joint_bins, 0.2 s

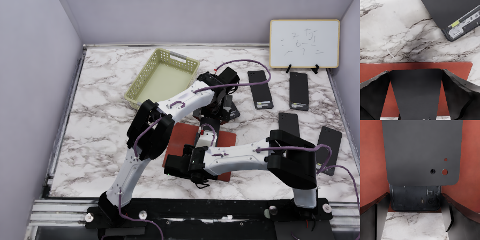R joints 75 113 71 -47 40 88, 165 15 24, 61 -15 -78, -25 -97 0, 75. L joints -46 131 112 -56 -7 -32, 338 -37 56, 27 -9 -96, -24 -97 2, 75. Camera -155 76 940, 49 0 -87, -3 -100 -2

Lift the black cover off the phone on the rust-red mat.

128 128 128 128 128 128 255 133 117 115 138 139 129 169
